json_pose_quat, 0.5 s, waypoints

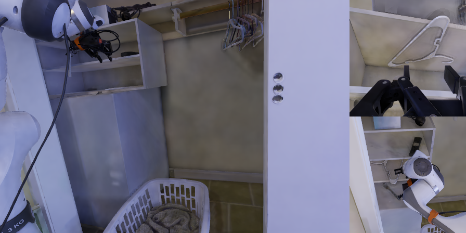R 510 345 986, 58 45 -68, -62 78 -1, 53. Camera 63 -589 835, 69 69 -20, 69 -72 -10
{"arm": {"position": [0.510, 0.345, 0.986], "rotation": [0.376, -0.304, 0.866, 0.126], "gripper": 0.053}}

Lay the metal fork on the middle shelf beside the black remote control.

{"arm": {"position": [0.422, 0.338, 0.862], "rotation": [0.352, -0.465, 0.785, 0.206], "gripper": 0.040}}
